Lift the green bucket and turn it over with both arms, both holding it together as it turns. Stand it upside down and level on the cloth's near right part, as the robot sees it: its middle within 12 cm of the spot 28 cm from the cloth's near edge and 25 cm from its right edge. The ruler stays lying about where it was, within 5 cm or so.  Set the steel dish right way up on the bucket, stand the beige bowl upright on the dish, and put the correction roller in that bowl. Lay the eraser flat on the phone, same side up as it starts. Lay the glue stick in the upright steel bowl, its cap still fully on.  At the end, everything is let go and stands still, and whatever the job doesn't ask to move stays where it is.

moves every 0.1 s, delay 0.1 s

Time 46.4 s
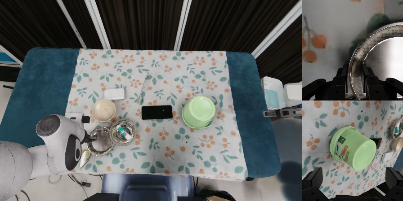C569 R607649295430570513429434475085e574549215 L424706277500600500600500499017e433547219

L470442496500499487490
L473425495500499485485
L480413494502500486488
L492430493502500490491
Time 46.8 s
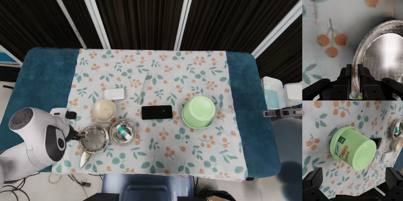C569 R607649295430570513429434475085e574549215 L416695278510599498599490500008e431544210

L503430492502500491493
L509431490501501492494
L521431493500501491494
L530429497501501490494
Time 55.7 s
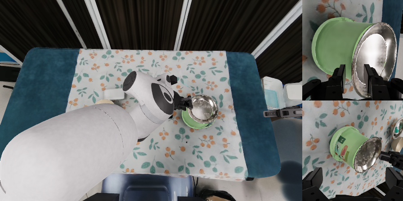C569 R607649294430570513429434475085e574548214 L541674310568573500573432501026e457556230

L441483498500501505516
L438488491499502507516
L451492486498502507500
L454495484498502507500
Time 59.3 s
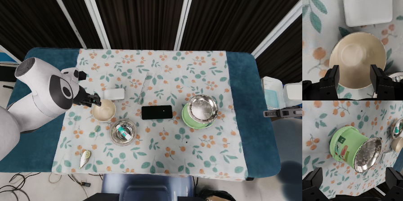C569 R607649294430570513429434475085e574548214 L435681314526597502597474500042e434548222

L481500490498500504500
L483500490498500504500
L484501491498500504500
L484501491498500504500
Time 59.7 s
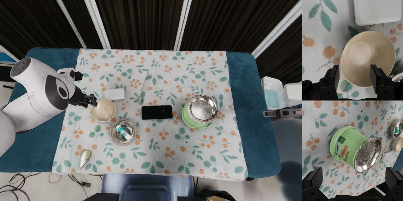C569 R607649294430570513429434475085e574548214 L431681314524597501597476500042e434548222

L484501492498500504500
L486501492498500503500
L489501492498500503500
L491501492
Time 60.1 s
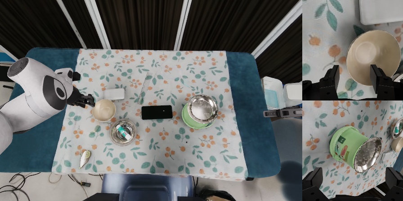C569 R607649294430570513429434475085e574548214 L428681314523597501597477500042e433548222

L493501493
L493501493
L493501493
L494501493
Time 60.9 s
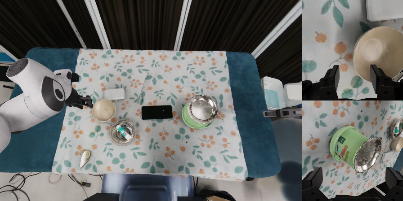C569 R607649294430570513429434475085e574548214 L426682312520598500598480500042e433548222

L502497499
L502497499
L502497499
L502497499
L502497500
L502497500
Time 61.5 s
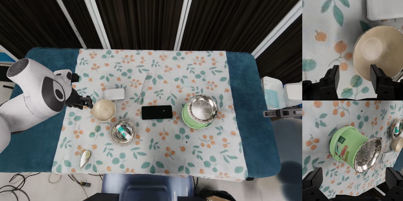C569 R607649294430570513429434475085e574548214 L426682312520598499598480501042e433548222

L501498500
hold
hold
hold
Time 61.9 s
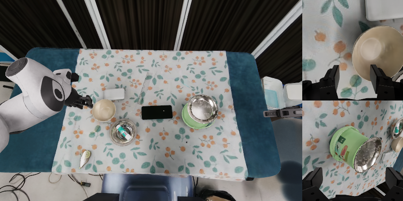C569 R607649294430570513429434475085e574548214 L426682312521598499598479500042e433548221

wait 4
L501515503
L503530506
L502530507
L503539509
L504543511
L504540509
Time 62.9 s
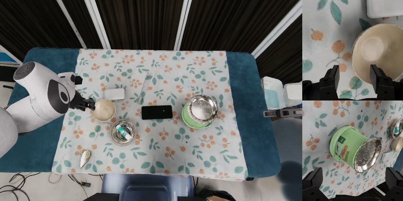C569 R607649294430570513429434475085e574548214 L428687311520598499598480501042e433549224

L503536507
L501526507
L499518507502501498500
L498512508503501498500
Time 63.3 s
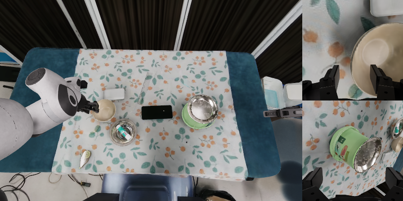C569 R607649294430570513429434475085e574548214 L429695310520598498598481502042e434552230

L497509509503501498500
L497508509503501499500
L498509508
L498509508
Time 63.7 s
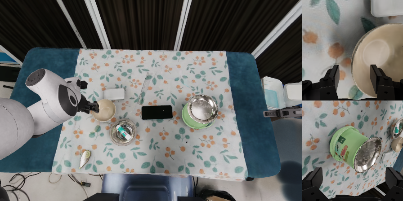C569 R607649294430570513429434475085e574548214 L429695311520598499598480501042e434552230

L498509506
L498508505500501499460
L499506504500501500460
L500502505500500500460
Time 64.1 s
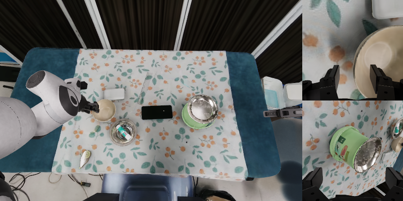C569 R607649294430570513429434475085e574548214 L429698312521598500598479501034e434553232

L501500504500500500474
L501498502500500500490
L500498498
L500499496
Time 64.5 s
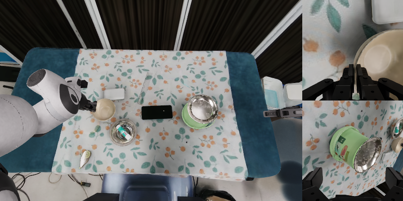C569 R607649294430570513429434475085e574548214 L429698313521598500598479500004e434554233

L500498497
L500498497
L500498497
L503476497500500499497
L506454496500500497497
L519436495
L530423492
L539420488
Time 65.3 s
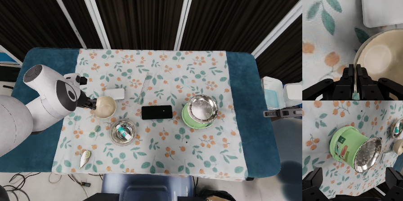C569 R607649294430570513429434475085e574548214 L431690315523597501597477499004e434552229

L546423485
L550428483
L549433481498499502497
L549438481498499502497
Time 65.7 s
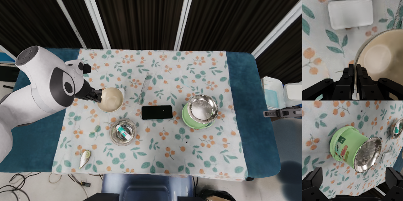C569 R607649294430570513429434475085e574548214 L447667316525597501597475498004e435545213

L549441482498498502497
L545451484498498503497
L542460485498498503497
L539467486498498503497
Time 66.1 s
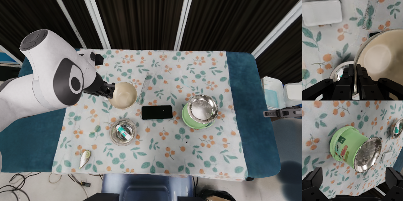C569 R607649294430570513429434475085e574548214 L463652314526597501597474498004e436543205

L524479488498498503497
L524483488498498504497
L527485488498498504497
L535484488498498504497
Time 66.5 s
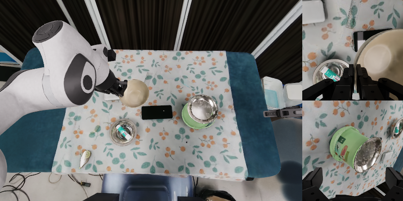C569 R607649294430570513429434475085e574548214 L472648313526596501596474499004e437543203

L527486489498499504497
L529489489499499504497
L530492490499498504497
L536494491499498504497
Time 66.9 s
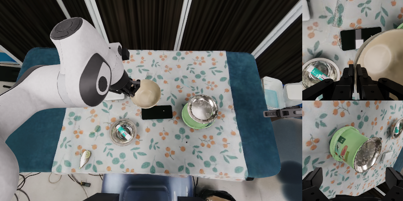C569 R607649294430570513429434475085e574548214 L483645312527596501596473498004e439543203

L527496493499498504497
L530499495499498504497
L532502498499498504497
L538504499499497504497
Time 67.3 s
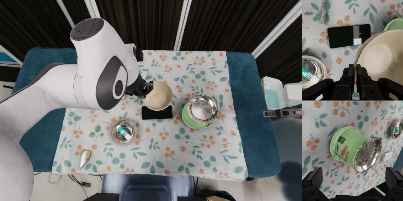C569 R607649294430570513429434475085e574548214 L494643310527596500596473498004e441543203

L529504500500497504497
L531506500500498504497
L533507500500498504497
L538507500501498504497
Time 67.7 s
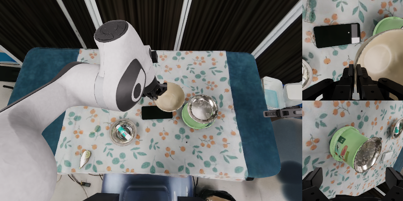C569 R607649294430570513429434475085e574548214 L505645309527596499596473498004e443544207

L529505501501497504497
L531507501501498504497
L532509501501498504497
L538511501501497504497
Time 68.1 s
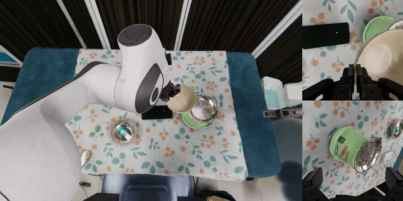C569 R607649294430570513429434475085e574548214 L516647308526596499596474498004e446545211

L529509501501497504497
L531511501501498504497
L533513501501498504497
L535513502501498503497
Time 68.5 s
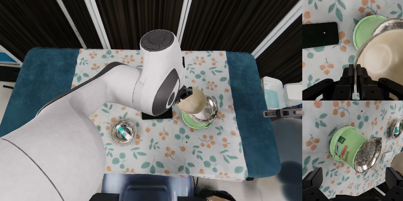C569 R607649294430570513429434475085e574548214 L527650308526597498597474498004e450547215

L529511502501498503497
L526510502501498503497
L521509503502497504497
L518507503502497504497
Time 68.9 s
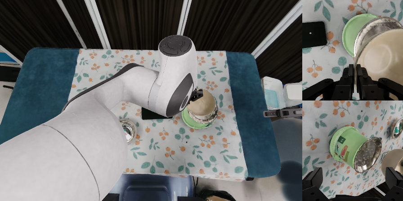C569 R607649294430570513429434475085e574548214 L536654307526596498596474498004e454550220

L516505502502497504497
L514504501502498503497
L511503501502498503497
L509502502502498503497
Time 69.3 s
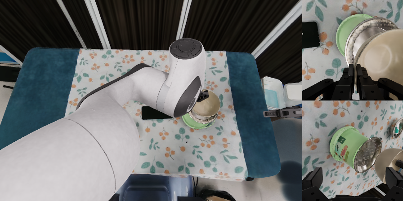C569 R607649294430570513429434475085e574548214 L542656307526597498597474499004e456552223

L508502502502498503497
L508502502502498503497
L508502501502498504497
L505501501502498504497
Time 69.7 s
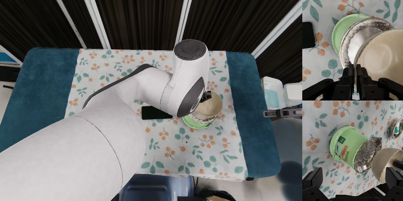C569 R607649294430570513429434475085e574548214 L545658307526597498597474499004e458553224

L503500501502497504497
L501499501502497503497
L499498502502498503497
L498498502502498503497
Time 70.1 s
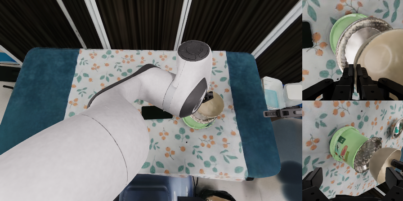C569 R607649294430570513429434475085e574548214 L546658307526597497597474499004e458553225

L498498501502498503497
L499498501502498503497
hold
hold
